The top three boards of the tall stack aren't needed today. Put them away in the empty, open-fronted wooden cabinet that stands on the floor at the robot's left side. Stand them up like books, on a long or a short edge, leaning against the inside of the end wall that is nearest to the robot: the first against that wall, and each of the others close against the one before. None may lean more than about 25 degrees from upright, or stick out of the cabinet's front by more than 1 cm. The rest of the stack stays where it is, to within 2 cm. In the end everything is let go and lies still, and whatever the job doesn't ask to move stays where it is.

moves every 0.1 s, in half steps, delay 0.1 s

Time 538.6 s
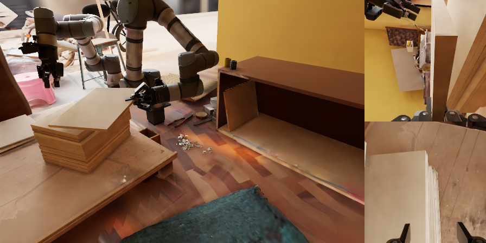C529 R353580480502592461408517535061 L447584457407510463505599513012

R500494500 L689430474550426472490
L695442477556422469490
L690462481560422468490
L686474485562420467490
L683492490565418467490
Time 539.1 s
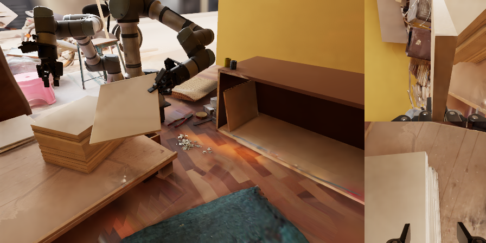C529 R353579480502592461408517535061 L471577453426533441510591540012

L681504495568414464490
L680518499568410464490
L677528504569408463490
L669540511566406463490
L661546517565406464490
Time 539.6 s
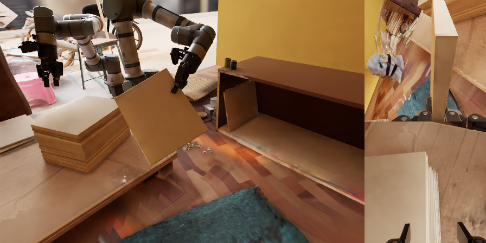C529 R353579480502592461408517535061 L495581453460566436502570571012

L645554523561408465490
L634560528558410465490
L622568536556412466490
L612572543556414466490
L600572551553418466490
